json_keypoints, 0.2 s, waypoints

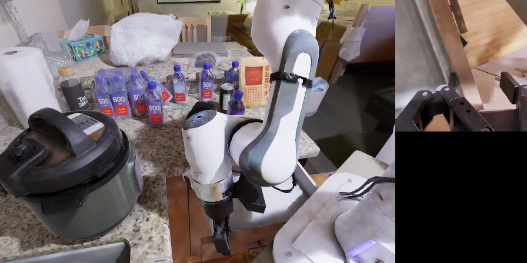R 220 223 -38, -33 -1 -94, -65 72 22, 60. Camera 68 444 522, 61 -50 -62, -63 -78 0
{"arm": {"points": [260.1, 224.3, 75.5, 246.2, 194.2, -46.6, 193.8, 252.1, -28.7]}}

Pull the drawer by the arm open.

{"arm": {"points": [247.7, 225.7, 71.8, 221.5, 197.1, -48.6, 172.6, 255.9, -25.5]}}
